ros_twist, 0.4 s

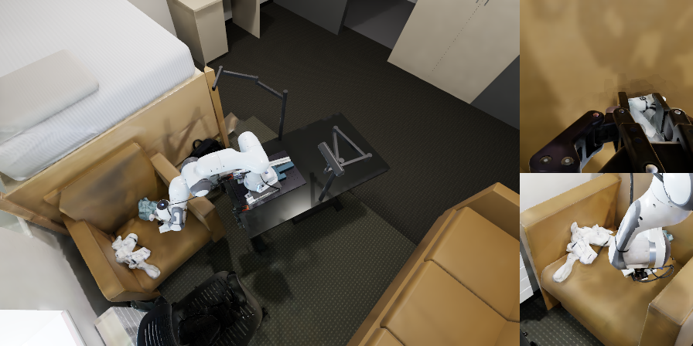R 640 -100 -4, 19 -4 -98, 98 -10 19, 28. Camera 300 683 1691, -22 -45 -86, -90 44 0

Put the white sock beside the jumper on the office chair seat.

twist: {linear: {x: -0.037, y: 0.132, z: 0.037}, angular: {x: 0.02, y: 0.02, z: 0.15}}
gripper: {position: 0.000}
